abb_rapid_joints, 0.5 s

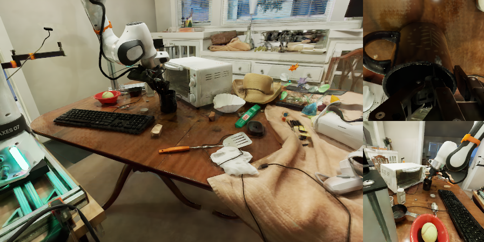R joints 0 24 3 -133 7 178 -10, 601 22 73, 33 3 -94, -9 100 0, 24. Camera 2 -665 378, 65 61 -45, 67 -74 -4
MoveAbsJ [0.2,23.9,2.7,-133.4,7.0,178.5,-9.6], vmax, fine, tool0;
g_MoveTo 23.9;

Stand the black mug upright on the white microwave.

MoveAbsJ [0.3,24.1,2.8,-133.2,7.1,178.6,-9.7], vmax, fine, tool0;
g_MoveTo 0.4;
